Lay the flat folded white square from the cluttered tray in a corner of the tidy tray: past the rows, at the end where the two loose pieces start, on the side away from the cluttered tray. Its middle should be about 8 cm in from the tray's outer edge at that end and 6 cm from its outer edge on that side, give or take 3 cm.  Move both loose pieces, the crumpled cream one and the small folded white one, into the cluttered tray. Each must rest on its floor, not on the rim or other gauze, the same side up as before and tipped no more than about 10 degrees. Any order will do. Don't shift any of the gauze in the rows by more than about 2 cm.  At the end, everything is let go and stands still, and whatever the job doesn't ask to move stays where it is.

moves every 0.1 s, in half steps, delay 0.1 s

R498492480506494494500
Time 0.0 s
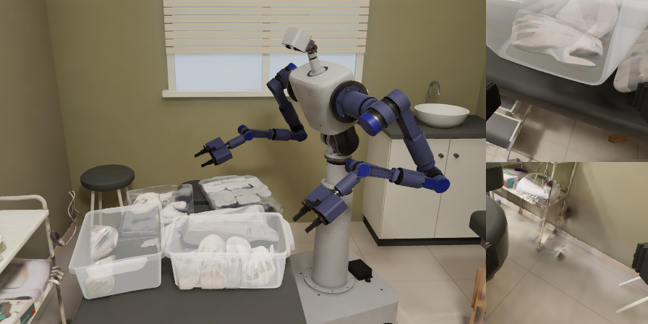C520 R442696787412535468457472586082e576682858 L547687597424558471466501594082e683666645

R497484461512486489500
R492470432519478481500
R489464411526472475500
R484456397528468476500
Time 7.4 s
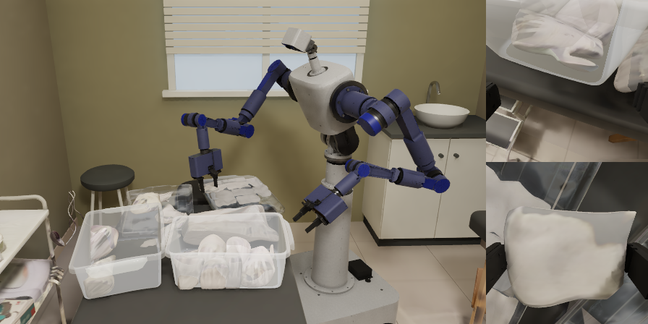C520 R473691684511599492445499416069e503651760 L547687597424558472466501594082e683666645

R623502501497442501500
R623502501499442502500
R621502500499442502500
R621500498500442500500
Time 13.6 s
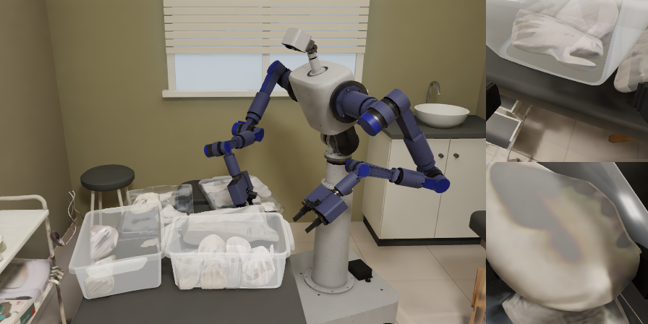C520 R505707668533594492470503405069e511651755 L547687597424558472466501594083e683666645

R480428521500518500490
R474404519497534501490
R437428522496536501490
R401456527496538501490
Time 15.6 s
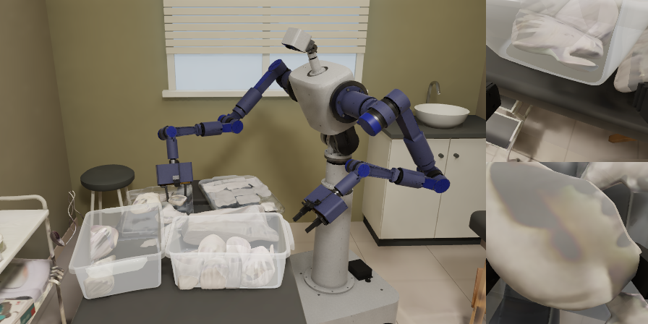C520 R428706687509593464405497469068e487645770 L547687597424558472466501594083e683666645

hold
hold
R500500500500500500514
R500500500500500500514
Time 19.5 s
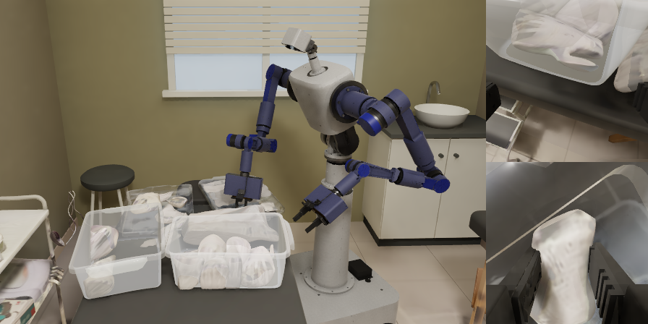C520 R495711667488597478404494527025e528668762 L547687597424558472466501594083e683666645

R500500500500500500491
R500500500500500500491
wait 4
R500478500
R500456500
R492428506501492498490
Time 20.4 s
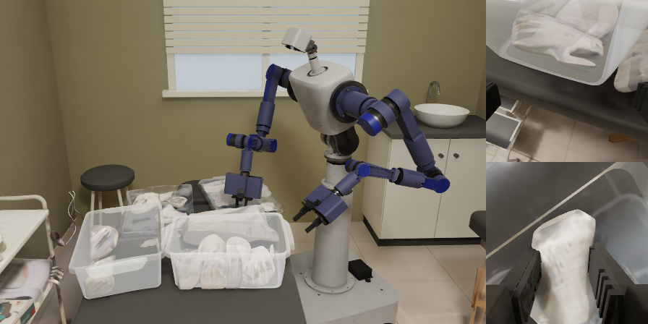C520 R495708668488597479404494527025e526666761 L547687597424558472466501594083e683666645

R484406509499486497490
R446432527499486497490
R413466548499484497490e429492528
R398484560499484497490e424496541
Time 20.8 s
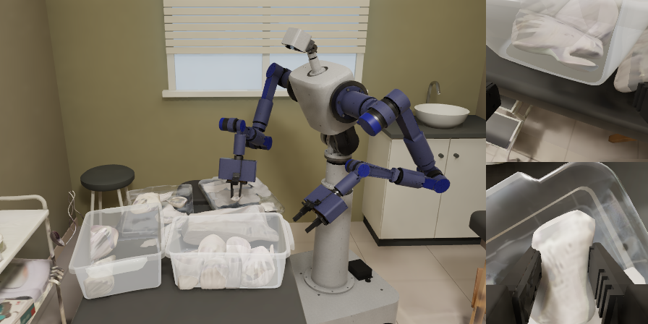C520 R482693675494597477401497513025e516663763 L547687597424558472466501594083e683666645

R396496561499484497490
R396500561499486496490
R396500561499486496490
R396498561499484497490
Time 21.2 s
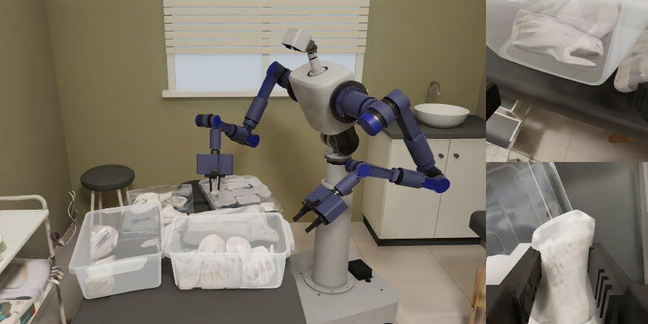C520 R460693688500597476400500500025e502660771 L547687597424558472466501594083e683666645

R395498563501484498490
R396498561501486498490
R396498561499486497490
R412518550499490497490
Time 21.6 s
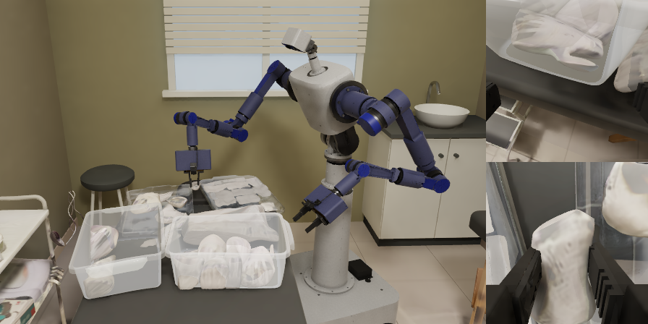C520 R441693700505597476401502488025e491656777 L547687597424558472466501594083e683666645

R430538541501496498490
R462546523
R489552507
R497544501
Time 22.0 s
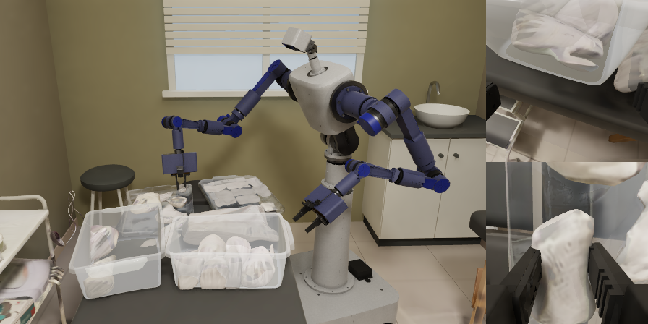C520 R431703705505597476401502487025e487654781 L547687597424558472466501594083e683666645

R499536502
R500518500
hold
hold
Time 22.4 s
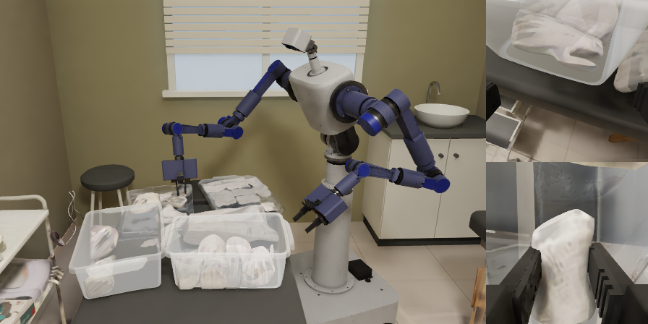C520 R431707705506597476401503487025e488655781 L547687597424558472466501594083e683666645

hold
R500498500500500500519
R500498500500500500519
R500500500500500500510
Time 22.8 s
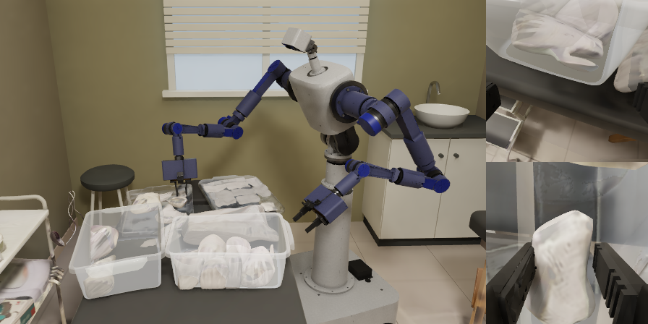C520 R431707705506597476401503487042e487655781 L547687597424558472466501594083e683666645

hold
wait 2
R500476500
R500454500
R500428506
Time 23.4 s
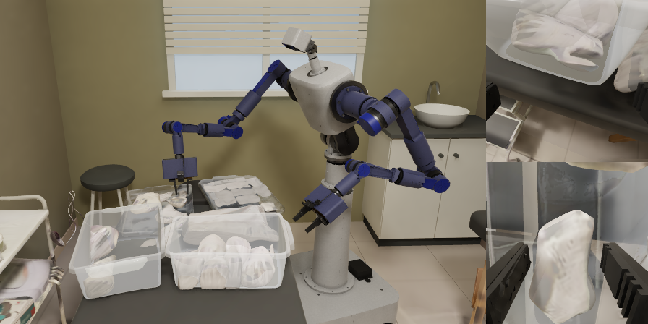C520 R431701705506597477401503486042e486653782 L547687597424558472466501594083e683666645

R500408513
R502424549498500499515
R504446584497500501515
R504468597500500500522
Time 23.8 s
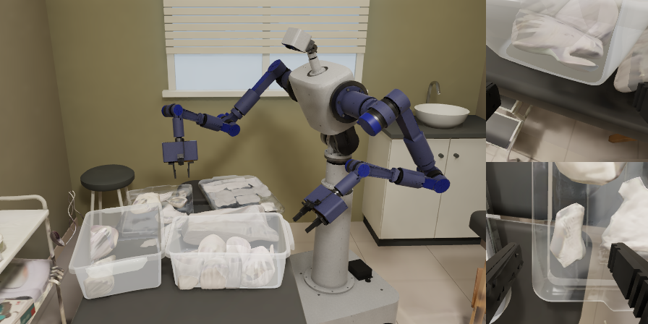C520 R432685718506597475401502486062e484654788 L547687597424558472466501594083e683666645

R508480598503500499517
R502484577502500501514
R502490556500500500508
R501494528
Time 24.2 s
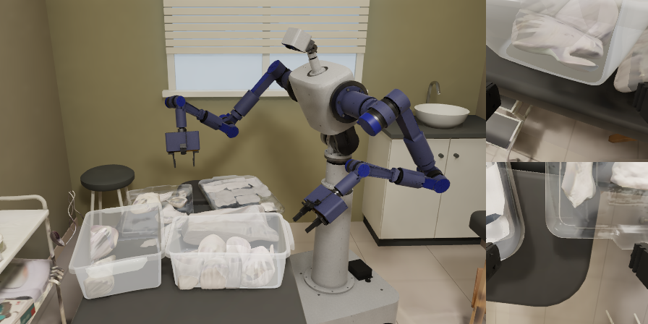C520 R432682732506597476401503486081e483657797 L547687597424558472466501594083e683666645

R500500506
hold
hold
hold
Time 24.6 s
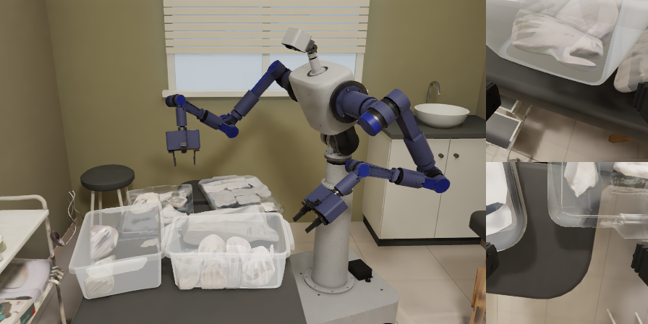C520 R432682733506597476401503487081e483658799 L547687597424558472466501594083e683666645

hold
hold
hold
hold
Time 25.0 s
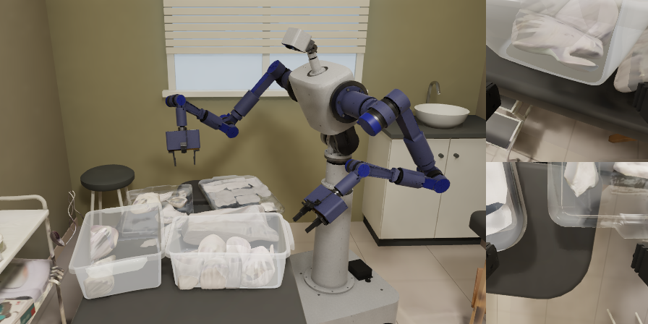C520 R432682733506597476401503487081e483658799 L547687597424558472466501594083e683666645

hold
hold
hold
hold
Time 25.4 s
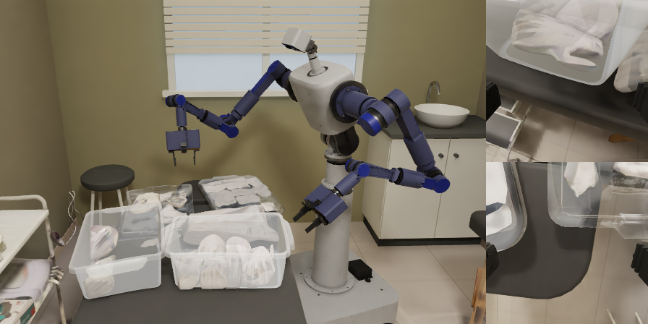C520 R432682733506597476401503487081e483658799 L547687597424558472466501594083e683666645

hold
hold
hold
hold
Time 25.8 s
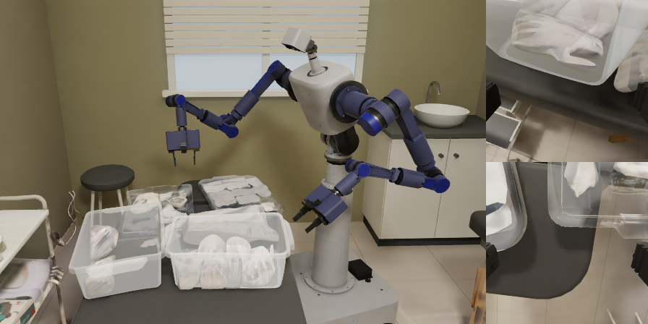C520 R432682733506597476401503487081e483658799 L547687597424558472466501594083e683666645

done
